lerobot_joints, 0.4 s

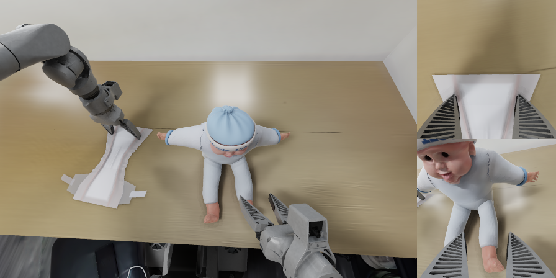R joints -152 -39 90 -169 142 -52 -42, 297 -222 120, 69 25 -68, 14 -97 -21, 78. L joints -34 22 148 -55 -149 73 9, 562 262 14, 0 0 -100, -17 -99 0, 106. Camera 189 -113 653, 49 5 -87, 4 -100 -4
{"right_j1.pos": -152.5, "right_j2.pos": -38.9, "right_j3.pos": 90.4, "right_j4.pos": -169.2, "right_j5.pos": 141.6, "right_j6.pos": -51.8, "right_j7.pos": -42.2, "right_grip.pos": 65, "left_j1.pos": -34.1, "left_j2.pos": 21.8, "left_j3.pos": 147.7, "left_j4.pos": -55.3, "left_j5.pos": -148.6, "left_j6.pos": 73.3, "left_j7.pos": 8.6, "left_grip.pos": 89}

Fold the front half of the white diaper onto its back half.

{"right_j1.pos": -152.5, "right_j2.pos": -38.9, "right_j3.pos": 90.4, "right_j4.pos": -169.2, "right_j5.pos": 141.6, "right_j6.pos": -51.8, "right_j7.pos": -42.2, "right_grip.pos": 66, "left_j1.pos": -35.2, "left_j2.pos": 22.7, "left_j3.pos": 147.8, "left_j4.pos": -57.1, "left_j5.pos": -148.8, "left_j6.pos": 72.5, "left_j7.pos": 8.9, "left_grip.pos": 84}
